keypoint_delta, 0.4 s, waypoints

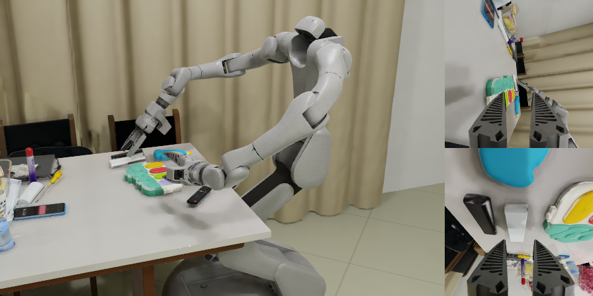R -406 762 2051, -59 75 -30, 44 -1 -90, 72. L -201 690 1707, -61 18 77, 2 -97 24, 74. Camera 827, 0 34 94, 100 0 0

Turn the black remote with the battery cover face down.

R570477434517517464557507479 L500500500500496501500505499
